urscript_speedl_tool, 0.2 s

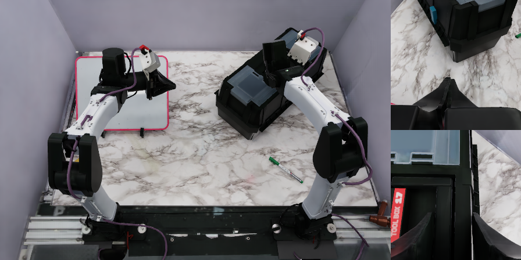R 335 746 636, 66 41 64, 70 -3 -71, 45. L -80 720 564, 94 17 28, 29 -2 -96, 2. Camera 956, 0 88 48, 100 0 0

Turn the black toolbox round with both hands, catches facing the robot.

speedl(in_tool([-0.066, -0.046, -0.125, -0.01, -0.22, 0.00]), a=5) # right
rq_move(151) # right
speedl(in_tool([0.000, 0.000, 0.000, 0.00, 0.00, 0.00]), a=5) # left
rq_move(254) # left
